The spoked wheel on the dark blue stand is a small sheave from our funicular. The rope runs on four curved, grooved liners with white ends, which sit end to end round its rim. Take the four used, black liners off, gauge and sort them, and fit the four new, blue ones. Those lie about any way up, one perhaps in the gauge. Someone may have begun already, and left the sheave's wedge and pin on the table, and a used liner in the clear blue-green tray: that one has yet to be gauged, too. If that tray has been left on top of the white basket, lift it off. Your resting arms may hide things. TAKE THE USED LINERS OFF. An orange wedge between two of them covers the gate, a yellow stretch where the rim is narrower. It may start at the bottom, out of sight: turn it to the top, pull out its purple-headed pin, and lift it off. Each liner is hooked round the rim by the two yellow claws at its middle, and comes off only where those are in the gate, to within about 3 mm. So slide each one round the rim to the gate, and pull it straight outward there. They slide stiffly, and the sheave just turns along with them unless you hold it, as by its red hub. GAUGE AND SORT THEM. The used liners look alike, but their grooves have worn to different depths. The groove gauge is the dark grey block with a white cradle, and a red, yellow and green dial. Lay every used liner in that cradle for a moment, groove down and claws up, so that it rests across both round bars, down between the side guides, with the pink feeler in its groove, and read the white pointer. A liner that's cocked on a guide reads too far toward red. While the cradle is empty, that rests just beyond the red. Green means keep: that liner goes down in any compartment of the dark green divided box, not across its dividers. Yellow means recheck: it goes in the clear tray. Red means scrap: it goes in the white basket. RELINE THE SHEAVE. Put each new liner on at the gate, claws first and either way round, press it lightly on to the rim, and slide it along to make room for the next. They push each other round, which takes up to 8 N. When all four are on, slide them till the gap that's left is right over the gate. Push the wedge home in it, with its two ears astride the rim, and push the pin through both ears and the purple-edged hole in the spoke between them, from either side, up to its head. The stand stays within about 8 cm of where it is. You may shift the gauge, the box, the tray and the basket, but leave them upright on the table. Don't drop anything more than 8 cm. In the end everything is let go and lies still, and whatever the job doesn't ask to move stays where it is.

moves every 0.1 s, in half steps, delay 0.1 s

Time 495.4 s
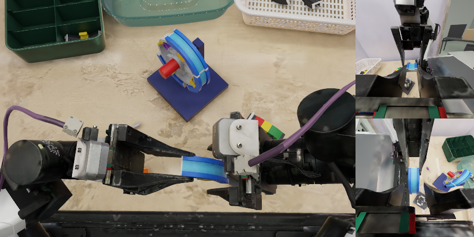C571 R511633281412547507505495600062 L506628281596473491492506400030

R496508507
R496508507
R497508505
R499508506
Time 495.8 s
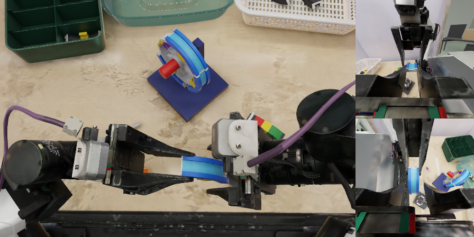C571 R511634281412547508506494600062 L506628281596473491492506400030

R500506504
hold
hold
hold
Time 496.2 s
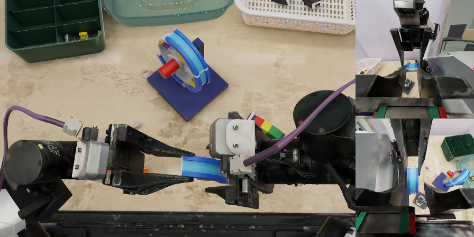C571 R510635282412547509507494600062 L506628281596473491492506400030

hold
hold
R501500498500500500460
R501500498500500500460
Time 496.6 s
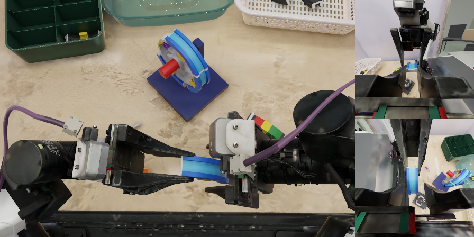C571 R510635282412547509507494600056 L506628281596473491492506400030

R501500498500500500465
R500500500502500501487
R502500501502500501487
R502500501502500501487
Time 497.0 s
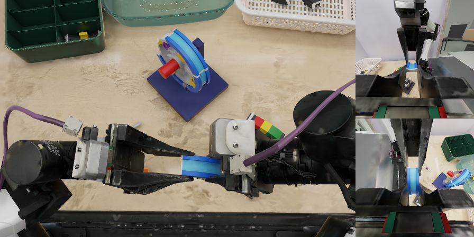C571 R510635282412547509507494600030 L506628282596473491492506400030

hold
hold
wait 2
L499500497500500500525
L499500497500500500525
